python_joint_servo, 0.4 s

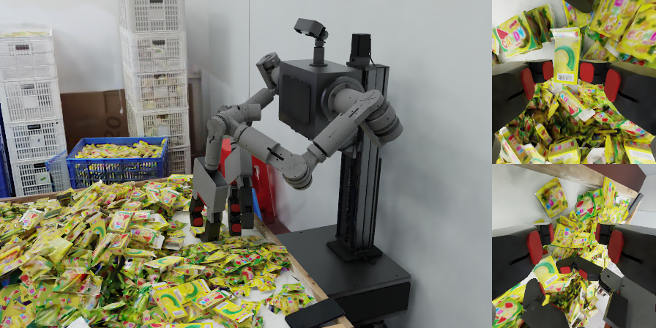R joints 152 -104 -144 -82 -130 -84 73, 376 184 62, 16 61 -78, -7 79 60, 106. L joints -140 -90 142 -79 -46 96 115, 501 134 31, 5 -25 -97, -9 96 -26, 29. Camera 903 1675 883, -32 -88 -34, -94 34 0
right.servo_j([2.645, -1.822, -2.505, -1.428, -2.272, -1.472, 1.278])
right.gripper.move(0.106)
left.servo_j([-2.442, -1.572, 2.472, -1.381, -0.799, 1.673, 2.013])
left.gripper.move(0.029)

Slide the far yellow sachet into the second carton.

right.servo_j([2.555, -1.840, -2.524, -1.527, -2.460, -1.518, 1.465])
left.gripper.move(0.019)
